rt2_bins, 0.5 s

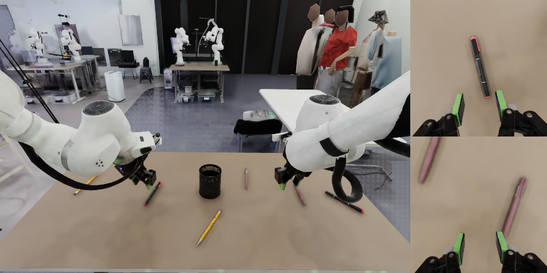R 510 -296 80, 24 0 -97, 27 -96 7, 45. L 503 208 84, 36 -10 -93, -37 -93 -4, 46. Camera -115 2 577, 89 -1 -45, 0 -100 1

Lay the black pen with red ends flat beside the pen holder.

0 160 80 108 130 173 60 110 145 120 108 128 152 157 109
